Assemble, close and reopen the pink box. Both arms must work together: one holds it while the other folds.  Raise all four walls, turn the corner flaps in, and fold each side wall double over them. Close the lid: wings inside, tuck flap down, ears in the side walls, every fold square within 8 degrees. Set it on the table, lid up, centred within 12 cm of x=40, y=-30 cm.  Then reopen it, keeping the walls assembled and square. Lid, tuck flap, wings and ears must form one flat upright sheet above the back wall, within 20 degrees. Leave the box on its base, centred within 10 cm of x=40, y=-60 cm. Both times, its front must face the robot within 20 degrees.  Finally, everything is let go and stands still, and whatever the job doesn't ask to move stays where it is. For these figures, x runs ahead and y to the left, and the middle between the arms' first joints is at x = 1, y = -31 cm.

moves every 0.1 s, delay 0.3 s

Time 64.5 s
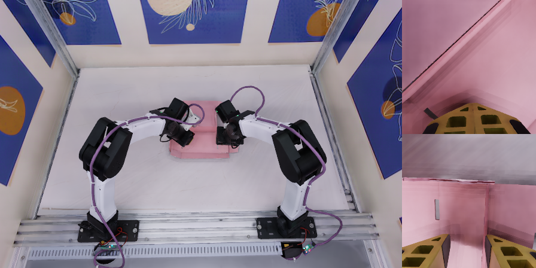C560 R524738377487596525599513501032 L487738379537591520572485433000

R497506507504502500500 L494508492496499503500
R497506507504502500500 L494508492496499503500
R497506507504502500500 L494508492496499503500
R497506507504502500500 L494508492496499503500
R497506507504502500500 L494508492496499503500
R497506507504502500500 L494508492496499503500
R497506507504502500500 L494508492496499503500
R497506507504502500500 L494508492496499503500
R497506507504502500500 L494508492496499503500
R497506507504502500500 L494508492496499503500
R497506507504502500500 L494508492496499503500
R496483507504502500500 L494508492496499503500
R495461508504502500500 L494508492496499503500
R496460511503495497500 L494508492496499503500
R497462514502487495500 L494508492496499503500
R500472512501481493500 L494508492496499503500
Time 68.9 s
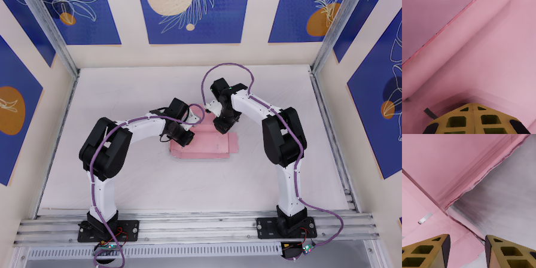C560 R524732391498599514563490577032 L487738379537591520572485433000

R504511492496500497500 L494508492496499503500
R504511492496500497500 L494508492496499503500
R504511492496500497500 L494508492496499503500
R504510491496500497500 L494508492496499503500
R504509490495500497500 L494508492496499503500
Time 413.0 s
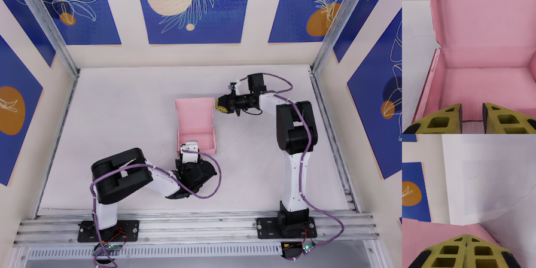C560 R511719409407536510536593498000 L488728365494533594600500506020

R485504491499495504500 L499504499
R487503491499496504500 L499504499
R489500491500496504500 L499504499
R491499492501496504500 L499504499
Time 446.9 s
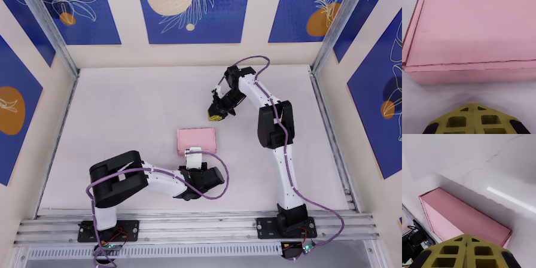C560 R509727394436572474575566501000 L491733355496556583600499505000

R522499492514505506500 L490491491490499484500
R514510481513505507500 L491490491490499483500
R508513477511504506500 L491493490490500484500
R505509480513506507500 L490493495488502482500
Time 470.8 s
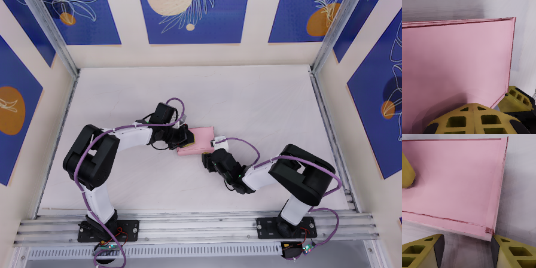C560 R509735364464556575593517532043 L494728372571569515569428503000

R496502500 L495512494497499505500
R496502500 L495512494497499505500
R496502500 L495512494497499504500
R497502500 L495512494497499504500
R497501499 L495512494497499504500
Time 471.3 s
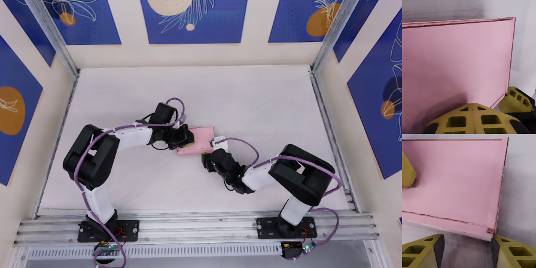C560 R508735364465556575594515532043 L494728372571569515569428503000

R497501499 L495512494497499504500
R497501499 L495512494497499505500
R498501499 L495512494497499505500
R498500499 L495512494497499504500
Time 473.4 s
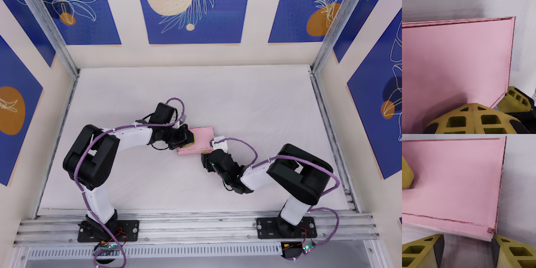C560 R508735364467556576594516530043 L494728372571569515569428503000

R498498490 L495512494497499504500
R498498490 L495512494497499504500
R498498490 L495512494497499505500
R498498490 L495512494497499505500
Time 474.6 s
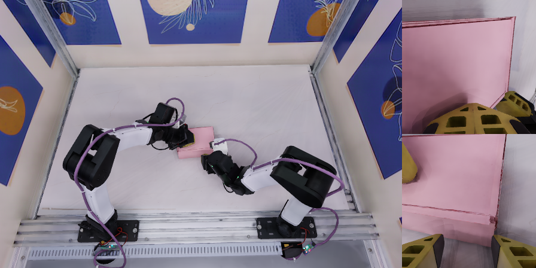C560 R508735362468558575594516529044 L494728372571569515569428503000

R498500499 L495512494497499505500
R498500499 L495512494497499504500
R498500499 L495512494497499504500
R498500500 L495512494497499504500
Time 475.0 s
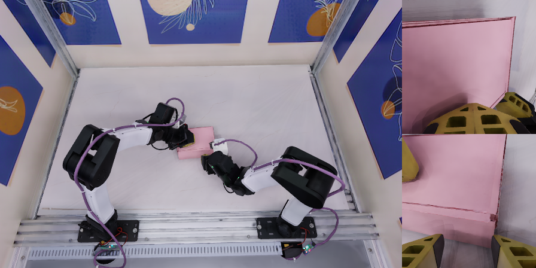C560 R508735361467558575594516529044 L494728372571569515569428503000

L495512494497499505500
R498500500 L495512494497499505500
L495512494497499504500
R498500500 L495512494497499504500
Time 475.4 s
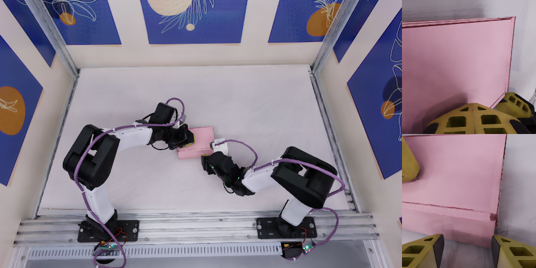C560 R509735361467557575594516529044 L494728372571569515569428503000

R498500500 L495512494497499504500
R500500500 L495512494497499504500
R502500499501499500500 L495512494497499504500
R503499499501499500506 L495512494497499505500
R505500500501499499506 L495512494497499505500
R504501500501501498510 L495512494497499505500
R504503502501502497507 L495512494497499504500
R503504503501503497511 L495512494497499504500
R503505504501504496508 L495512494497499504500
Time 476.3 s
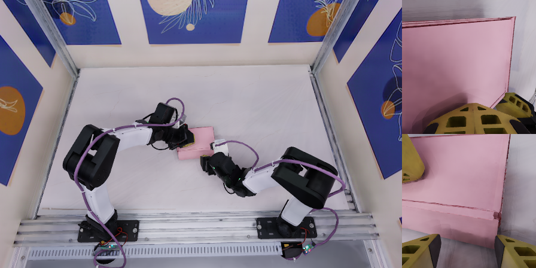C560 R508734360464556574593519531051 L494728372571569515569428503000

R505506505500504496500 L495512494497499504500
R507506506500505496500 L495512494497499504500
R504506506500505496500 L495512494497499504500
R502506505500505496500 L495512494497499505500
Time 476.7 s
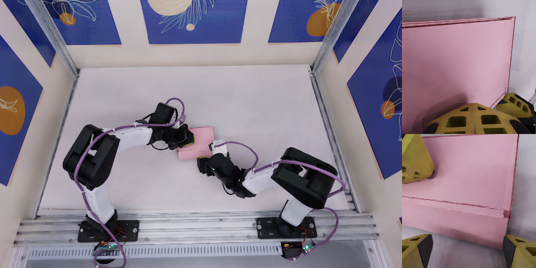C560 R506734359462555574592519533064 L494728372571569515569428503000

R499506505500505496500 L495512494497499505500
R497506505500505496500 L495512494497499505500
R497505504498504496500 L495512494497499504500
R498503503497503497500 L495512494497499504500
R515504510497508494500 L495512494497499504500
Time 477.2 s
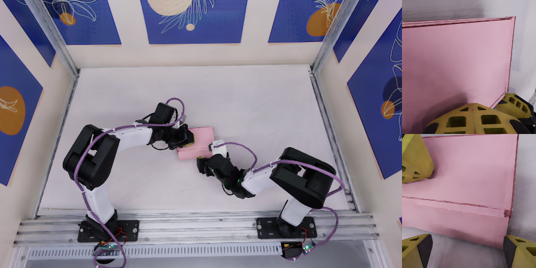C560 R506734359463555575593518532064 L494728372571569515569428503000

R527507513495511490500 L495512494497499504500
R530505513493512489500 L495512494497499504500
R530501513492512489500 L495512494497499504500
R532500513492512489500 L495512494497499505500
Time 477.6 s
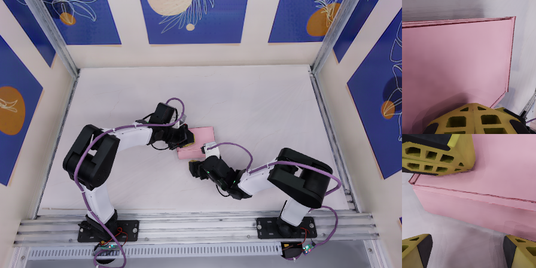C560 R498733355452556568588526540064 L494728372571569515569428503000

R535503512490512487500 L495512494497499505500
R536508513493512486500 L495512494497499505500
R536510515496513486500 L495512494497499504500
R535512516499513486500 L495512494497499504500
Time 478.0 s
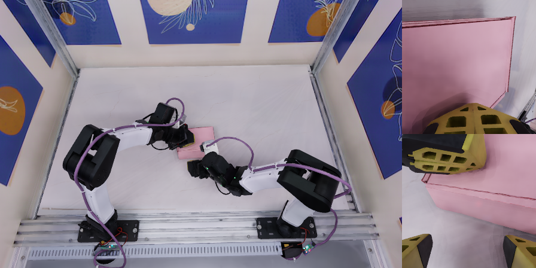C560 R496731353450561561586531541064 L494728372571569515569428503000

R535510518500514487500 L495512494497499504500
R533507520501514488500 L495512494497499504500
R533506521502514488500 L495512494497499504500
R530505518503513489500 L495512494497499505500
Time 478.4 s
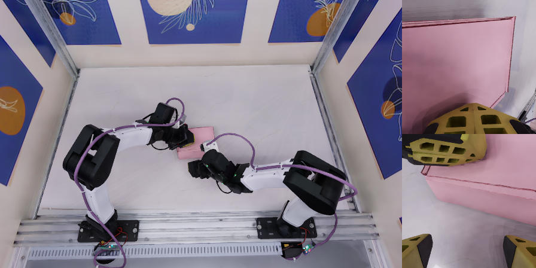C560 R497731351450565557586531540064 L494728372571569515569428503000

R525504513503510490500 L495512494497499505500
R521504509503508491500 L495512494497499504500
R516502509503507493500 L495512494497499504500
R511500507503506495500 L495512494497499504500
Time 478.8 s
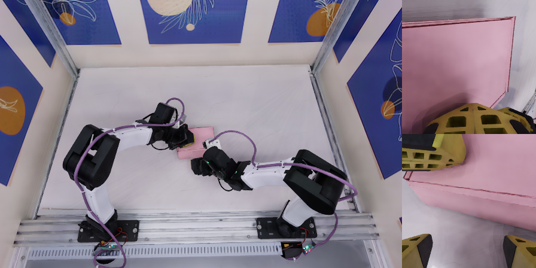C560 R500732354455568558589529535064 L494728372571569515569428503000

R507499505503504497500 L495512494497499504500
R504500503502502498500 L495512494497499504500
R502500501 L495512494497499505500
L495512494497499505500
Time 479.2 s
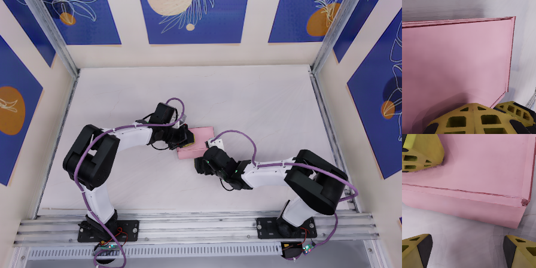C560 R504733356462570561592523531064 L494728372571569515569428503000

L495512494497499505500
L495512494497499504500
R502502501505500500500 L495512494497499504500
R506504502509501500500 L495512494497499504500
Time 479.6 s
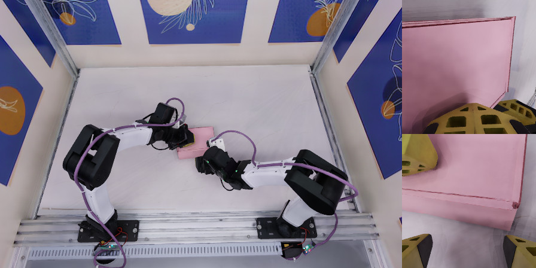C560 R505733357464569563593521529064 L494728372571569515569428503000

R509506503513502500500 L495512494497499504500
R510508503516502499500 L495512494497499504500
R504505503513501500500 L495512494497499504500
R500503502509500500500 L495512494497499505500
R498501505506499501500 L495512494497499505500
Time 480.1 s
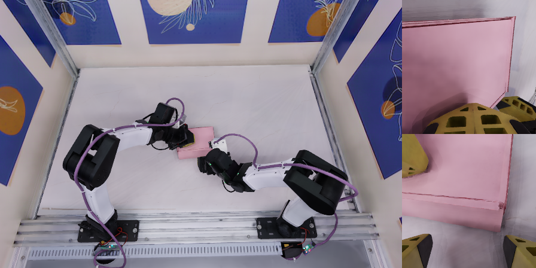C560 R508733358467565569594519528064 L494728372571569515569428503000

R498505505504499501500 L495512494497499505500
R499509504502498499500 L495512494497499504500
R499510504502498499500 L495512494497499504500
R499509506 L495512494497499504500
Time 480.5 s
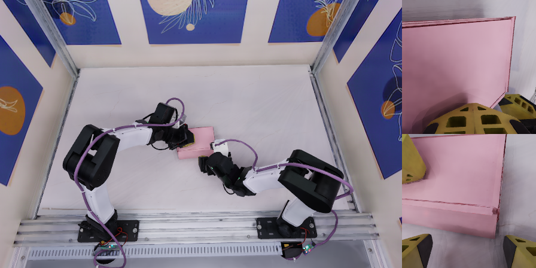C560 R508733359467558574594518528064 L494728372571569515569428503000

R498509507 L495512494497499504500
R498507504 L495512494497499504500
R496505502 L495512494497499505500
R495503501 L495512494497499505500
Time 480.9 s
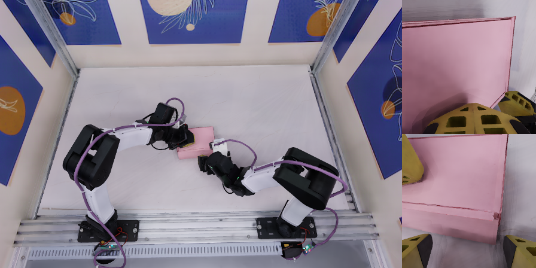C560 R508734361468558575595517528064 L494728372571569515569428503000

R496504500 L495512494497499505500
R496504500 L495512494497499504500
R496505500 L495512494497499504500
R497505499 L495512494497499504500
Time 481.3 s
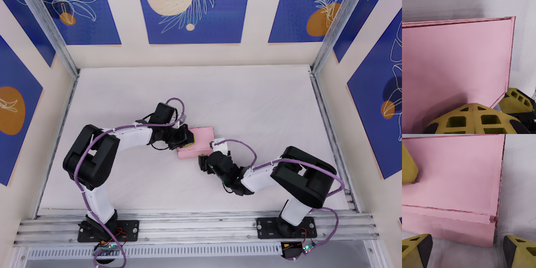C560 R508734362468557575595516528064 L494728372571569515569428503000

R497503498 L495512494497499504500
R499502498 L495512494497499504500
R500502498 L495512494497499504500
R501503498 L495512494497499505500
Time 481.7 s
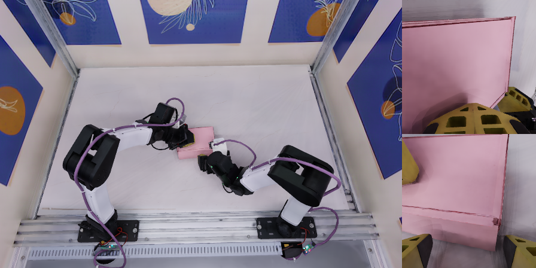C560 R508735362467557576594516529064 L494728372571569515569428503000

R502504498 L495512494497499505500
R503504498 L495512494497499505500
R503503498 L495512494497499504500
R502502499 L495512494497499504500
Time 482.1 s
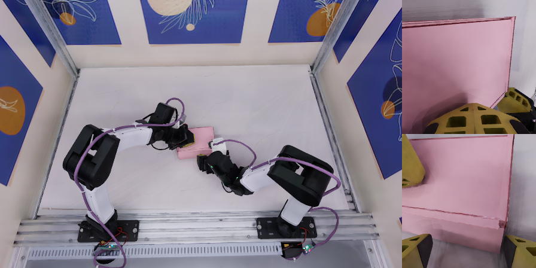C560 R507735362465556575594517530064 L494728372571569515569428503000

L495512494497499504500
L495512494497499504500
R498500500 L495512494497499504500
R495500499 L495512494497499504500
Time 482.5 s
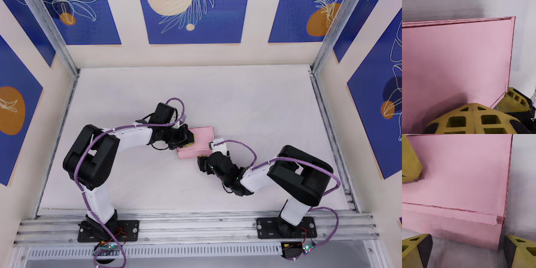C560 R507735362466557575594517530064 L494728372571569515569428503000

R492500499 L495512494497499505500
R489500500 L495512494497499505500
R490497501 L495512494497499505500
R490495501 L495512494497499504500
R493494500 L495512494497499504500
R493494499 L495512494497499504500
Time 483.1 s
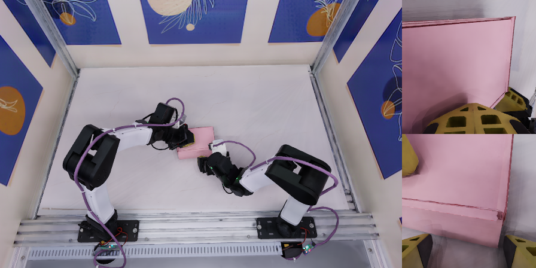C560 R507737361466558574594516531064 L494728372571569515569428503000

R494493497498501501500 L495512494497499504500
R496492496495501501500 L495512494497499504500
R496490493491501501500 L495512494497499504500
R496489491488499501500 L495512494497499505500
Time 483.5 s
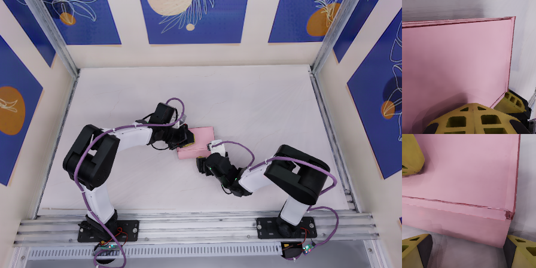C560 R506737361466558574594516531064 L494728372571569515569428503000

R496487491487499502500 L495512494497499505500
R496486491486498502500 L495512494497499505500
R495488493489499502500 L495512494497499504500
R495490495493499502500 L495512494497499504500
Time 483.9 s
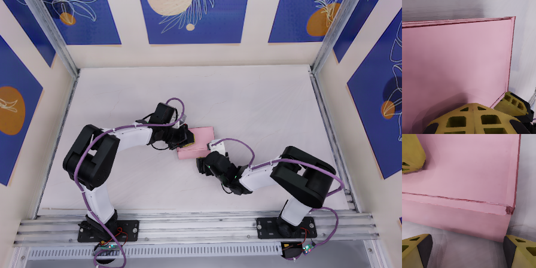C560 R506736359466563570594517530064 L494728372571569515569428503000

R495491497496500502500 L495512494497499504500
R495491498497500502500 L495512494497499504500
R494489500498500503500 L495512494497499504500
R494487501499501503500 L495512494497499504500
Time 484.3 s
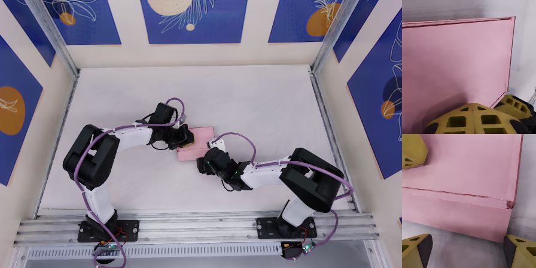C560 R506735357466569564594519530064 L494728372571569515569428503000

R495488502500501503500 L495512494497499505500
R497492501 L495512494497499505500
L495512494497499505500
L495512494497499504500
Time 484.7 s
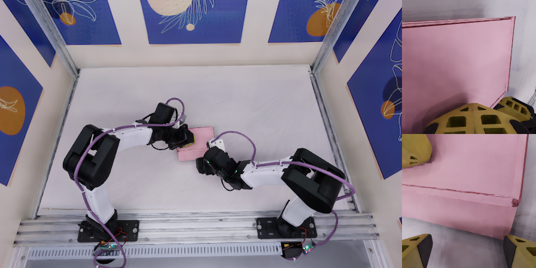C560 R505734357464570562593521530064 L494728372571569515569428503000

L495512494497499504500
L495512494497499504500
L495512494497499504500
L495512494497499504500
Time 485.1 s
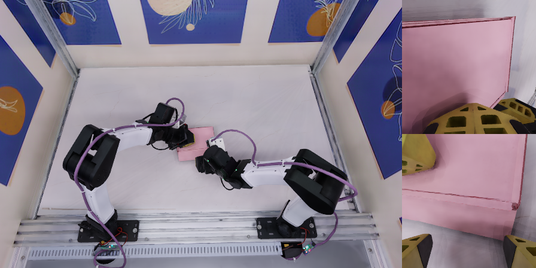C560 R505733357465570562593521529064 L494728372571569515569428503000

R503499501501500502500 L495512494497499505500
R507499500 L495511494497499505500
R509500499502500503500 L495511494497499504500
R513503498502500503500 L495510494497499504500
R512506497 L495511494497499504500
R507508500500499503500 L495510495497499504500
R503507503499499505500 L495510495497499505500
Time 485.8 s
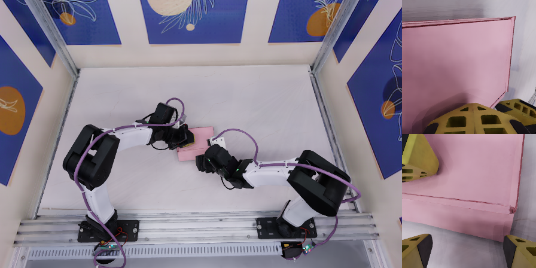C560 R506731357463569563593523529064 L494728372571569515569428503000

R502508503499499505500 L495510495497499505500
R502511501499498503500 L495510495497499505500
R501514501 L495509495497499504500
R502514500 L496509495497499504500
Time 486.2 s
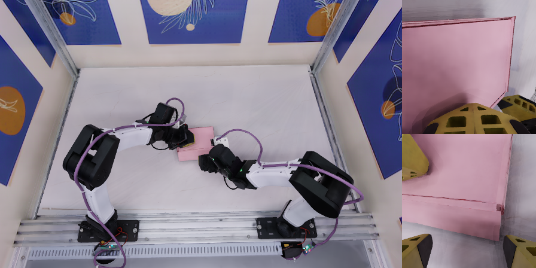C560 R508732358462568563592527528064 L494728372571569515569428503000

R503515498 L496509495497499504500
R503512497 L495510495497499504500
R503512497 L495510495497499504500
R504513497 L495510495497499505500
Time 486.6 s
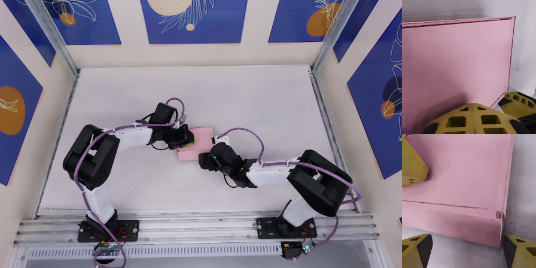C560 R507732359460567562591530528064 L494728372571569515569428503000

R504513497 L495510495497499505500
R504511497 L495510495497499505500
R502506499 L495509495497499504500
L495509495497499504500
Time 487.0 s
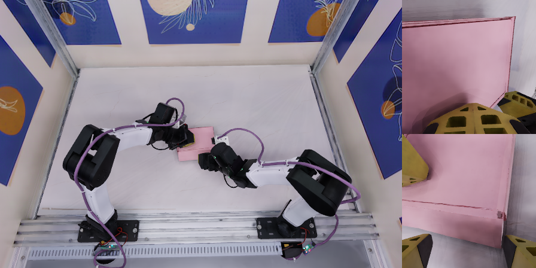C560 R507733359459567562591530528064 L494728372571569515569428503000

L495509495497499504500
L495510495497499504500
L495510495497499505500
R501501499 L495510495497499505500
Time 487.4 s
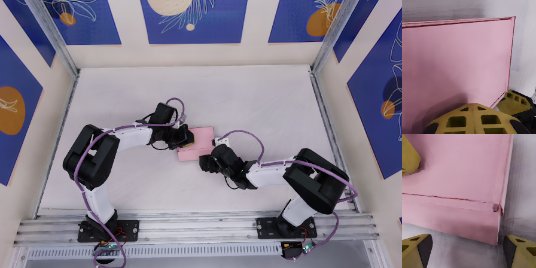C560 R508735359459567562591529529064 L494728372571569515569428503000

L495510495497499505500
L495510495497499504500
R498501499 L495509495497499504500
R495501499 L495509495497499504500
R493501499 L495510495497499505500
R491499500 L495510495497499505500
R488496500 L495510495497499504500
R485496500 L495509495497499504500
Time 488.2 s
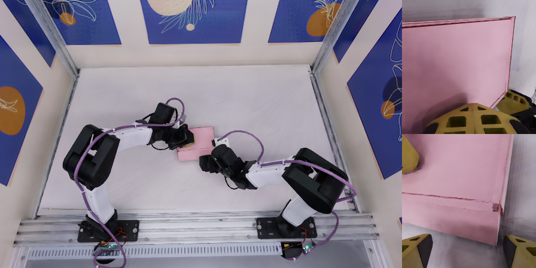C560 R508736359459568561591528529064 L494728372571569515569428503000

R488496500 L495509495497499504500
R491495501 L495510495497499505500
R492495500498501501500 L495510495497499505500
R492494499 L495510495497499504500
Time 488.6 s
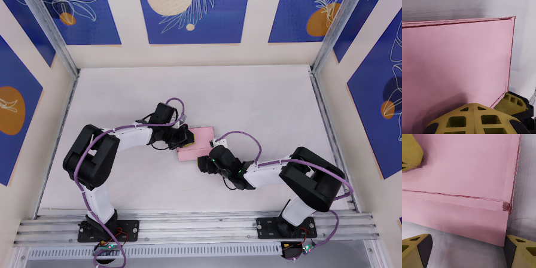C560 R507736358459568561591527530064 L494728372571569515569428503000

R492493497497501501500 L495509495497499504500
R493491495496500501500 L495510495497499504500
R493489493494500501500 L495510495497499505500
R493487491493499502500 L495510495497499505500
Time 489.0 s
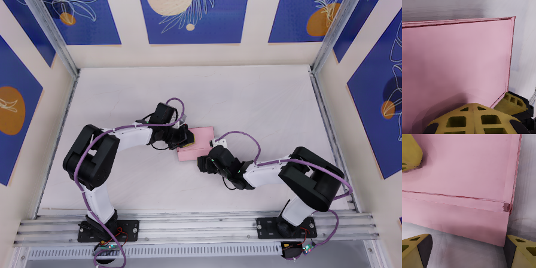C560 R506736358460568561592527530064 L494728372571569515569428503000

R494484490493498502500 L495510495497499505500
R494482491493498502500 L495510495497499504500
R494483494494499502500 L495509495497499504500
R493485497496500503500 L495509495497499504500
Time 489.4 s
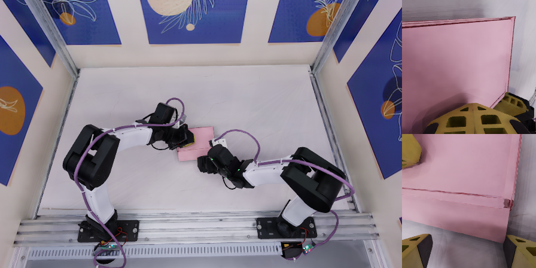C560 R507736357461571558592527529064 L494728372571569515569428503000

R493486498497500503500 L495509495497499504500
R492487499498500504500 L495510495497499505500
R493486500499500504500 L495510495497499505500
R492485501500501504500 L495510495497499505500
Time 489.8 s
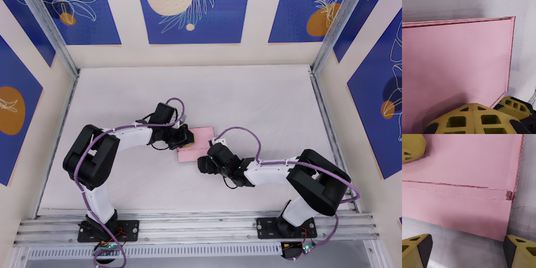C560 R507735355461574555592527529064 L494728372571569515569428503000

R493486501500501504500 L495510495497499504500
R493488503501500503500 L496509495497499504500
R493490503502500503500 L495510495497499504500
R494491503502499503500 L495510495497499504500
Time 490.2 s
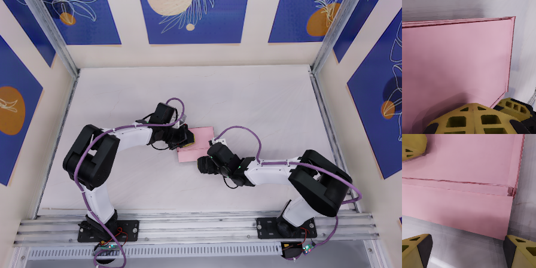C560 R507734354461575553592528528064 L494728372571569515569428503000

R494492504503499503500 L495510495497499505500
R494492504503499503500 L495510495497499505500
R494493504503499503500 L495510495497499505500
R494493504503500503500 L495509495497499504500
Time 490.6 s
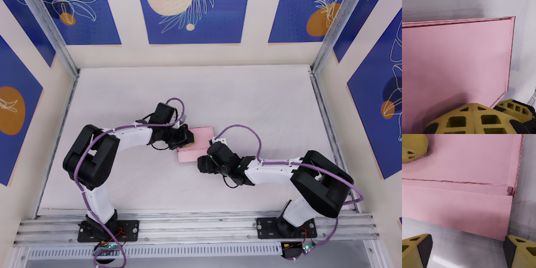C560 R507733354461576552592529527064 L494728372571569515569428503000

R494493504503500503500 L495509495497499504500
R494493504503500503500 L496509495497499504500
R494493504503500503500 L495510495497499504500
R494493504503500503500 L495510495497499505500
R494493504502500503500 L495510495497499505500
R494493503502499503500 L495510495497499505500
R494494503502499503500 L495510495497499504500
R495494503502500502500 L495509495497499504500
R495494503502500502500 L496509495497499504500
R495495503 L496510494497499505500
R496496502 L496510494496499505500
R496496501 L496510493496499505500
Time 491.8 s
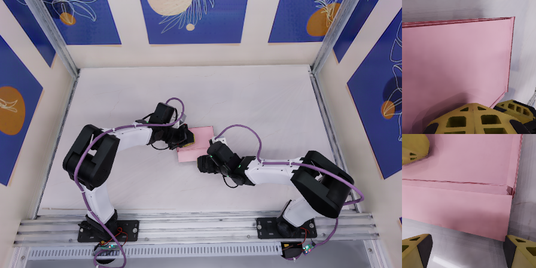C560 R507733355461575553592529527064 L493728372571569515569428503000

R496497501 L496510493496499504500
R496497500 L496510493496499504500
R496498500 L496510492496499504500
R499501497 L497510492496500504500
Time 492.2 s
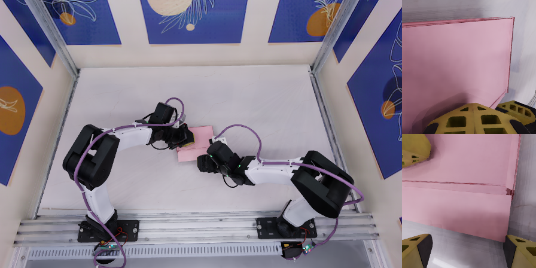C560 R506732355461575554592529526064 L493728372571569516569428503000

R500505495 L497510491496500505500
R501506494498498499500 L497510491496500504500
R502507494497498499500 L497510491496500504500
R502507494497498499500 L497510491496500504500
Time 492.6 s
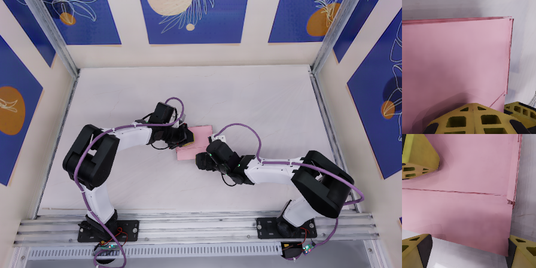C560 R505730357459572556591531527065 L493728373571569516569428503000

R502507494497498499500 L497510491496500504500
R503503494496497499500 L497510491496500504500
R504500495494497499500 L497510492496500504500
R506497495492496499500 L497510492496500504500
R507497495491496498500 L497510491496500504500
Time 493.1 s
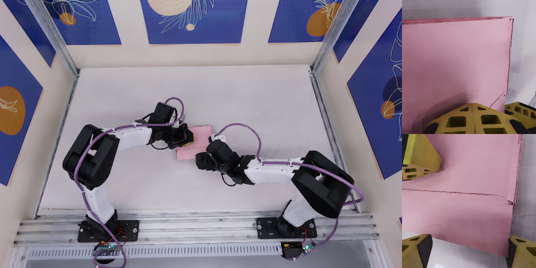C560 R505730357459572556591531527065 L493728373571569516569428503000

R511500495492497496500 L497510491496500504500
R514506494493497495500 L497510492496500504500
R525516494493500491500 L497510491496500504500
R537529494493504487500 L497510492496500504500
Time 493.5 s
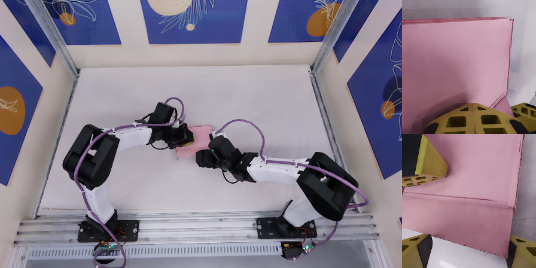C560 R504726357454571553589536528065 L493728373571569516569428503000

R543533496492506485500 L497510491496500504500
R546535497492507484500 L497510491496500504500
R546538495492507483500 L497510492496500504500
R544542493491507482500 L497510491496500504500
